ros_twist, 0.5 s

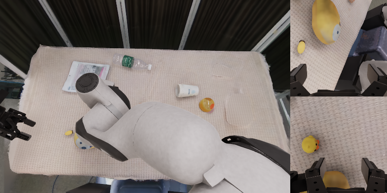R 422 171 91, -1 1 -100, -15 -99 0, 51. L 299 429 202, -24 -68 -69, -63 -43 64, 85. Camera 231 -13 855, 36 3 -93, 9 -100 1

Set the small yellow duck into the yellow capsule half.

right_twist: {linear: {x: 0.016, y: 0.066, z: 0.000}, angular: {x: 0.00, y: 0.00, z: -0.10}}
right_gripper: {position: 0.051}
left_twist: {linear: {x: 0.000, y: 0.000, z: 0.000}, angular: {x: 0.00, y: 0.00, z: 0.00}}
left_gripper: {position: 0.085}
